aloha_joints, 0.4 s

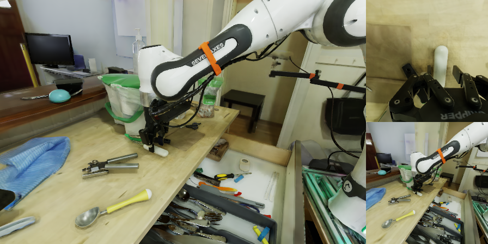R joints 0 33 0 -92 -1 124 18, 684 -4 29, -2 0 -100, 32 95 0, 52. Camera 466 532 413, 20 -88 -44, -97 -24 4
[-0.005, 0.572, -0.001, -1.611, -0.016, 2.160, 0.310, 0.59]

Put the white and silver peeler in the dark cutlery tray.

[-0.004, 0.572, -0.003, -1.651, -0.023, 2.220, 0.306, 0.58]
